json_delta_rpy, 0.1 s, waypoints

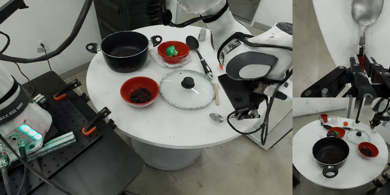R 564 -426 32, 1 0 -100, 64 77 1, 13. Camera 69 -459 573, 45 48 -75, 70 -71 -4

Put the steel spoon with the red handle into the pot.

{"arm": {"position": {"x": -1.4, "y": 13.7, "z": 74.4}, "rotation": {"roll": -0.2, "pitch": 0.2, "yaw": -0.1}, "grip": 0.00}}
